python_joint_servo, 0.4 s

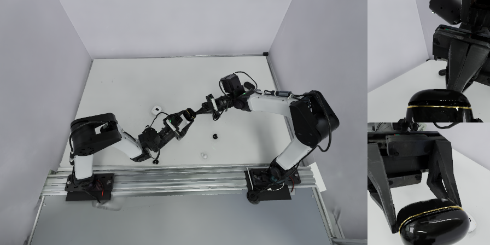R joints 33 95 54 -2 -60 -64, 241 -70 175, -18 92 -34, 87 31 39, 0. L joints -69 115 38 85 -19 15, 221 -26 177, 64 -76 11, -73 -64 -22, 54. Camera -197 -12 876, 49 0 -87, -3 -100 -2
right.servo_j([0.576, 1.665, 0.942, -0.038, -1.055, -1.125])
right.gripper.move(0.000)
left.servo_j([-1.200, 2.014, 0.661, 1.480, -0.340, 0.262])
left.gripper.move(0.054)

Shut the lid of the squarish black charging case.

right.servo_j([0.591, 1.627, 0.972, -0.065, -1.014, -1.116])
left.gripper.move(0.043)
